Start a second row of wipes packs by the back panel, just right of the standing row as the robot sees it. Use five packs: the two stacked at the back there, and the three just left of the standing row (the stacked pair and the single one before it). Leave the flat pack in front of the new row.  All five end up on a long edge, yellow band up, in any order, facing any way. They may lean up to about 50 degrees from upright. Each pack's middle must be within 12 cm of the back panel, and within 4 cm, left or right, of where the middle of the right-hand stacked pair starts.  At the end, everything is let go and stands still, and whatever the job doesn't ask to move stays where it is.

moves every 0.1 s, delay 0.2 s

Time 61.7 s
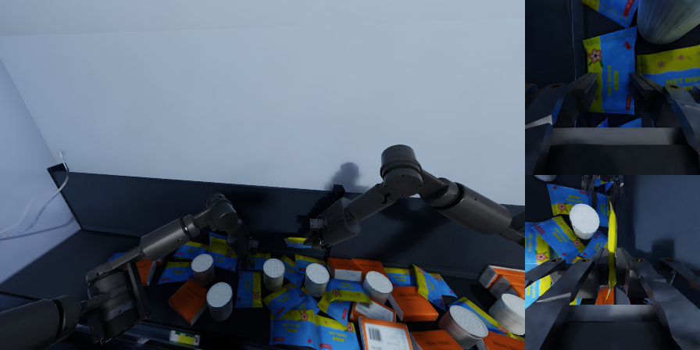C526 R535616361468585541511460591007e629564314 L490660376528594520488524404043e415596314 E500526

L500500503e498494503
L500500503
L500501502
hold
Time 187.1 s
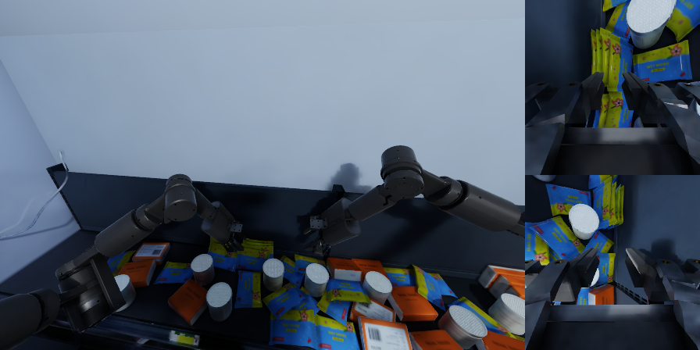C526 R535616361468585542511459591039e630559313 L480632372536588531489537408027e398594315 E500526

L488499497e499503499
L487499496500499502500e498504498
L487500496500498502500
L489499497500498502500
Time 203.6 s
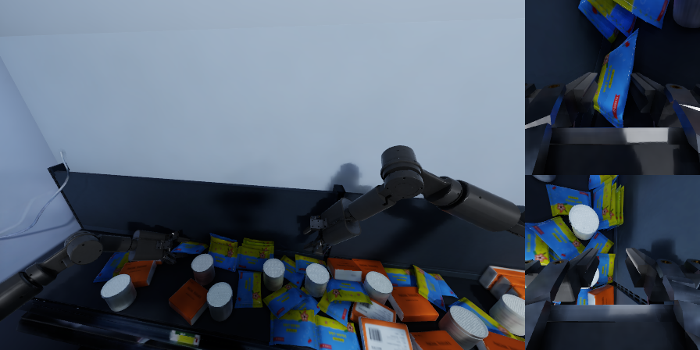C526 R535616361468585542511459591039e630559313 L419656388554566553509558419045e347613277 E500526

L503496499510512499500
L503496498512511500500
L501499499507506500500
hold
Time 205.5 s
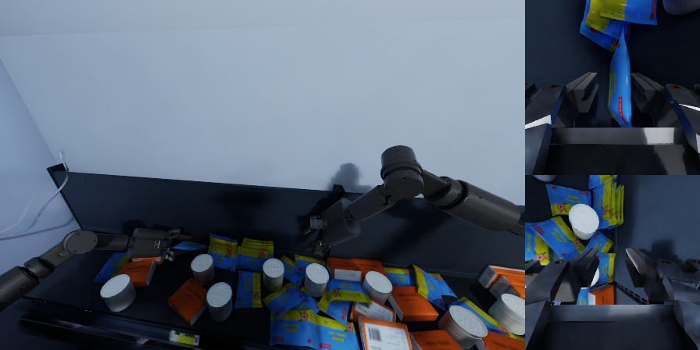C526 R535616361468585542511459591039e630559313 L420654390561560552491570429044e346610279 E500526

L501498504496495507500
L501498504496495507500
L500498503496495507500
L500498503497497505495
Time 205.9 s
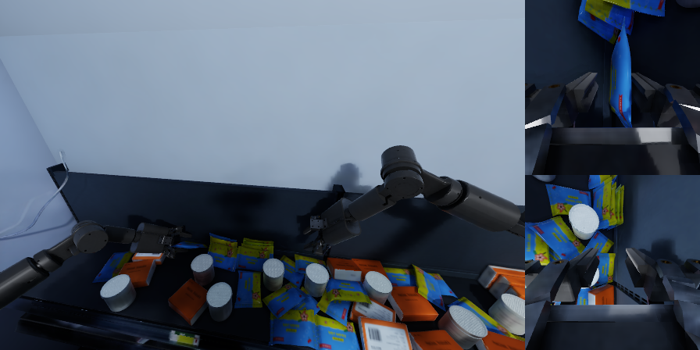C526 R535616361468585542511459591039e630559313 L419653392549570552490564423044e347607284 E500526

L501499502497499502495
L500500501496499501492
L500499502496499501492
L501499502496500501492
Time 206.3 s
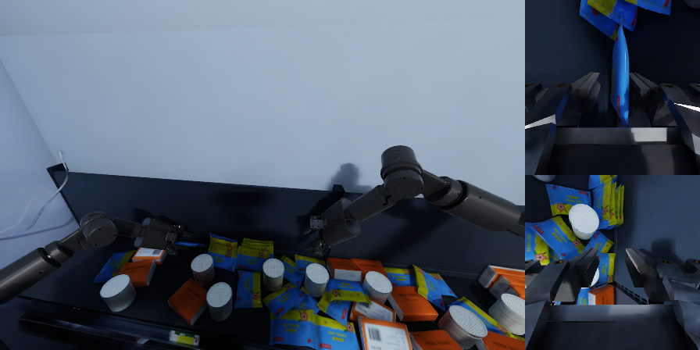C526 R535616361468585542511459591039e630559313 L419652393543575550489559420038e350605289 E500526

L500499502496500502492
L500499502496499502492
L501499501496499501492
L500497500498500501492
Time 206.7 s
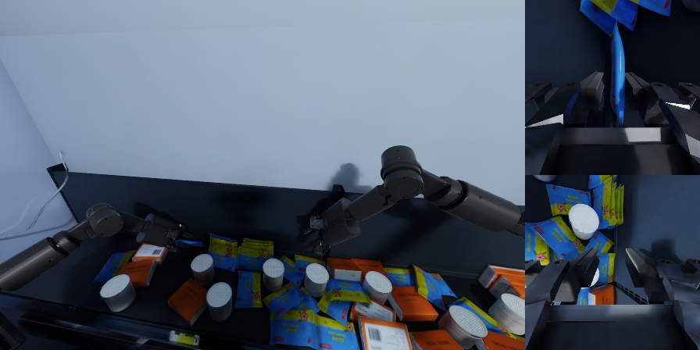C526 R535616361468585542511459591039e630559313 L419652393540580545489553416022e352602294 E500526

L499496499500500500492
L499496499500499500493
L498496498500499500495
L497492497500500500495
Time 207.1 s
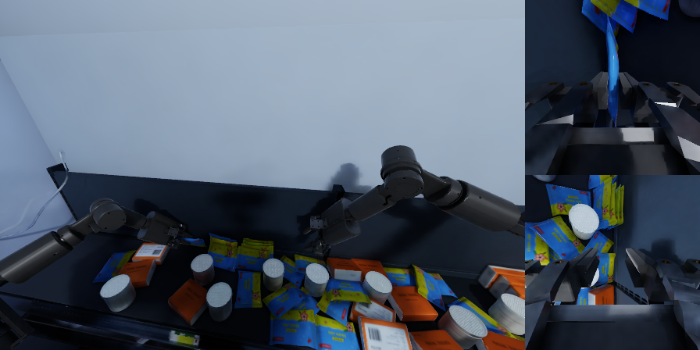C526 R535616361468585542511459591039e630559313 L420651393540581543489551415012e353600295 E500526

L497489496500500500495
L499492498500500500495
L498492498500500500495
L497489496500500500495
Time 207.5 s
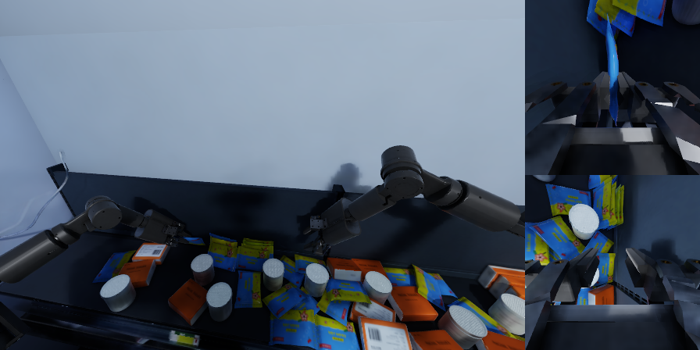C526 R535616361468585542511459591039e630559313 L419648392540581543488551415008e352599295 E500526

L498492497500500500495
L500498499500500499506
hold
hold
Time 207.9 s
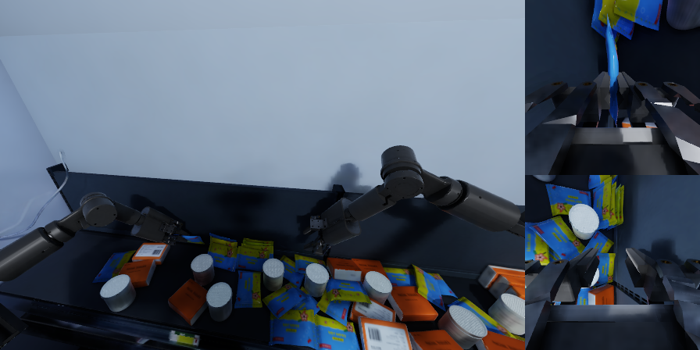C526 R535616361468585542511459591039e630559313 L418644391540581543488551415008e351597295 E500526

hold
hold
R494501500499500499500 L499494499
R489502501 L498489499
R486502501 L498487498
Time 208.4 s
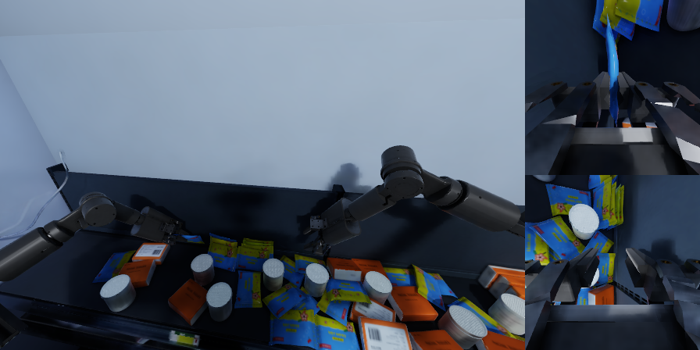C526 R535616361468585542511460591039e630559313 L418644390540581543489551415008e351597295 E500526

R490502500500500499500 L499491498
R490502500500501499495 L500491499
R488502501500501499495 L500488498
R486503500500500498495 L500487497
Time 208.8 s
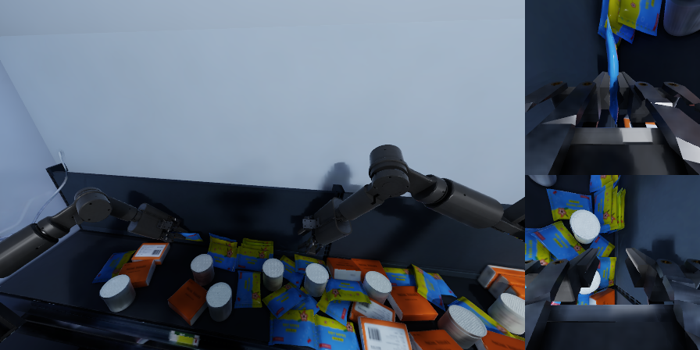C526 R530617361469586541511460591038e624559315 L418640390540581543489551415008e350595295 E500526

R490503500 L499491498
R490502500500500499495 L500491497
R488503501500501499495 L500489496
R486503501 L501487496
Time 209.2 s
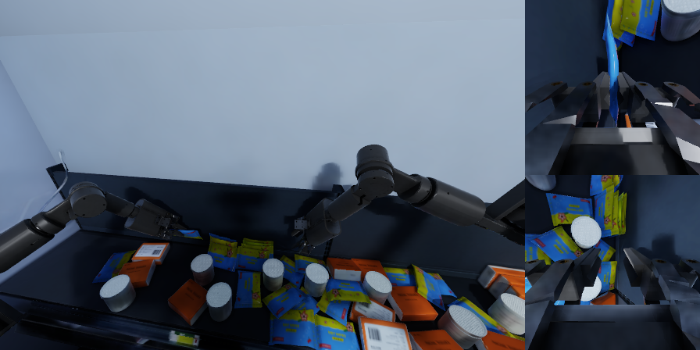C526 R525618361471586542511460591032e618558317 L418634388540581543489551415008e349593296 E500526

R490503500 L500491498
R490503500500500499495 L501492498497499498500
R488504501500500499495 L501491496495498495500
R487504501500500499500 L502489495495499494500
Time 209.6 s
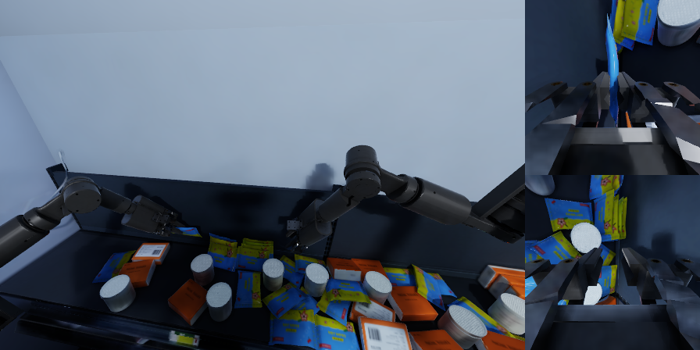C526 R520618361472586542511460591027e613558319 L418630387541581543489551414008e348591297 E500526

R491503500 L502492496496499496500
R490503500500500499495 L502492497495499495500
R488504501500501499495 L502491496493498493500
R486505501 L503490495492498492500
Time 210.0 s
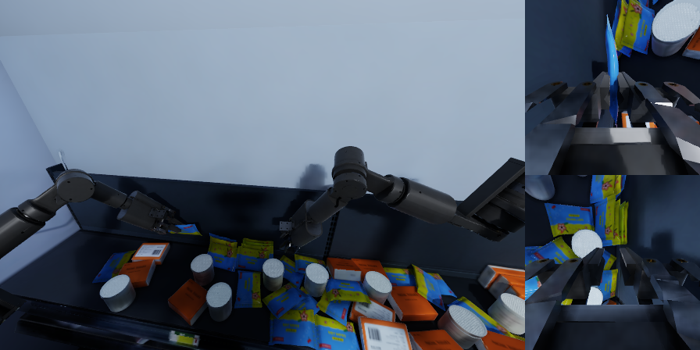C526 R515620362473587542511459591022e607558320 L418626385545581538495545411008e348588298 E500526

R490504500500500499500 L502493497495499494500
R491504500500500498495 L502493497495499495500
R488505501500500499495 L503492495493498493500
R487505501500500499500e484508501 L504490494493498492500
